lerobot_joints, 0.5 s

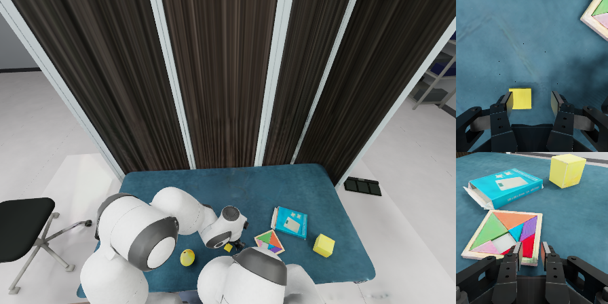R joints -69 -26 131 -165 -44 138 121, 232 -190 39, 40 -75 -53, -88 -47 0, 26. L joints 1 14 -39 -153 23 162 -69, 292 -36 46, -3 -3 -100, -57 -82 4, 50. Camera -47 -15 1090, 69 -1 -72, -2 -100 -1
{"right_j1.pos": -68.6, "right_j2.pos": -25.8, "right_j3.pos": 131.0, "right_j4.pos": -165.2, "right_j5.pos": -44.3, "right_j6.pos": 138.0, "right_j7.pos": 121.3, "right_grip.pos": 31, "left_j1.pos": 1.1, "left_j2.pos": 14.2, "left_j3.pos": -39.1, "left_j4.pos": -153.1, "left_j5.pos": 23.2, "left_j6.pos": 162.5, "left_j7.pos": -69.3, "left_grip.pos": 59}

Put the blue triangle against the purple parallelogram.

{"right_j1.pos": -68.6, "right_j2.pos": -25.8, "right_j3.pos": 131.0, "right_j4.pos": -165.2, "right_j5.pos": -44.3, "right_j6.pos": 138.0, "right_j7.pos": 121.3, "right_grip.pos": 30, "left_j1.pos": 0.9, "left_j2.pos": 10.9, "left_j3.pos": -38.3, "left_j4.pos": -156.7, "left_j5.pos": 24.4, "left_j6.pos": 163.6, "left_j7.pos": -71.4, "left_grip.pos": 58}
